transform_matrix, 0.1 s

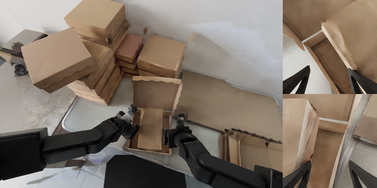R 369 -111 101, 61 22 -76, 17 -98 -14, 67. L 403 64 106, 44 -45 -78, -67 -74 5, 69. Base. Camera 218 25 692, 50 0 -86, 0 -100 0
right matrix: 0.773 0.172 0.611 0.369 0.046 -0.975 0.215 -0.111 0.633 -0.138 -0.762 0.101; gripper: 0.067
left matrix: 0.598 -0.673 0.435 0.403 -0.500 -0.738 -0.452 0.064 0.626 0.053 -0.778 0.106; gripper: 0.069
base: 0.000 0.000 0.000

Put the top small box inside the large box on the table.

right matrix: 0.795 0.170 0.582 0.358 0.052 -0.975 0.214 -0.110 0.604 -0.140 -0.784 0.095; gripper: 0.070
left matrix: 0.621 -0.671 0.405 0.393 -0.509 -0.738 -0.442 0.064 0.596 0.069 -0.800 0.101; gripper: 0.070
